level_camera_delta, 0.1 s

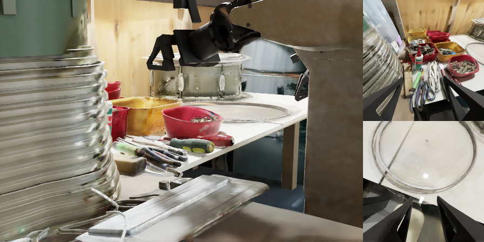R 387 205 1560, -60 78 15, 21 -3 98, 52. L -27 59 961, -66 38 64, 70 0 72, 89. Camera 275, 0 18 98, 100 0 0

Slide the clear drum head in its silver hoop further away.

R518508506497497496499 L497499499501498500500
